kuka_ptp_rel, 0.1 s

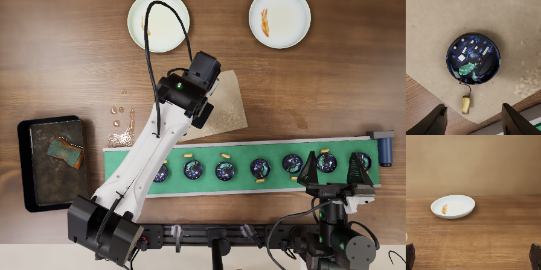R joints -8 1 0 -2 -6 1, 246 -265 185, 100 -4 -5, -4 -100 -1, 94. L joints -27 121 98 -66 0 3, 361 64 79, 1 -1 -100, -49 -87 0, 43. Camera 288 32 749, 1 0 -100, 0 -100 0

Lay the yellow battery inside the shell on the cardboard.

L: PTP_REL {A1 0.10, A2 1.24, A3 -1.21, A4 1.36, A5 0.19, A6 -1.41}
L: GRIP(42.4)
